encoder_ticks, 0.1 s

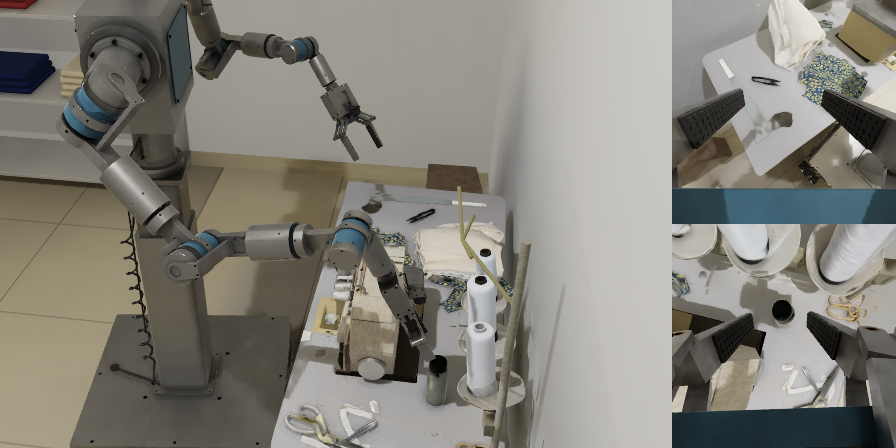R joints 139 -66 -85 -55 23 84 -24, 641 -494 164, 42 6 -90, 13 -99 -1, 70. L joints -94 -59 119 -113 -34 57 7, 536 280 179, 50 -45 -74, -68 -74 -1, 93. Torso joints 150. Base. Camera 473 -1745 1335, -1 82 -57, 100 2 0
3627,1298,1076,1423,2315,3002,1771,70,976,1381,3405,758,1659,2702,2129,93,150,0,0,2048

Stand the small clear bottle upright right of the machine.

3626,1298,1075,1422,2315,3002,1771,69,975,1381,3405,757,1660,2703,2127,93,146,0,0,2048
